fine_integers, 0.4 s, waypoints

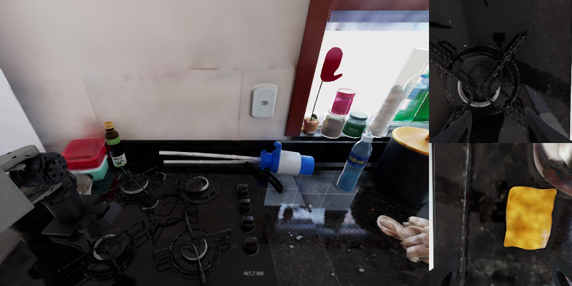R 419 -703 85, -2 19 -98, 99 12 0, 89. L 449 351 124, -3 -15 -99, -99 14 0, 51. Base. Head 0 33. Camera 152 59 587, 84 0 -55, 0 -100 0
41936,-70271,8527,-19771,-22405,-1968,8918,44883,35112,12442,19746,-22841,1468,5098,0,0,0,0,5813

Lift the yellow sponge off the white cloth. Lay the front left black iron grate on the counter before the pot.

41938,-70268,8532,-19772,-22409,-1967,8918,44880,35113,12435,19737,-22835,1460,5132,1706,106,0,0,5813
